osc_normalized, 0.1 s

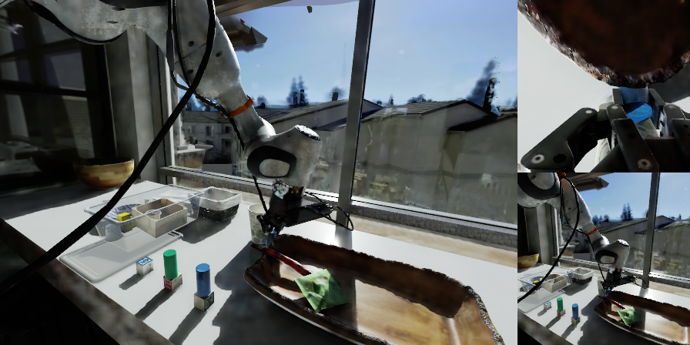R 663 -128 49, 17 33 -93, -88 47 1, 30. Camera 89 -414 389, 84 49 -22, 51 -86 2

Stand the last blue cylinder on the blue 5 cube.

[-0.008, -0.002, 0.047, 0.000, 0.000, 0.000, 1.00]
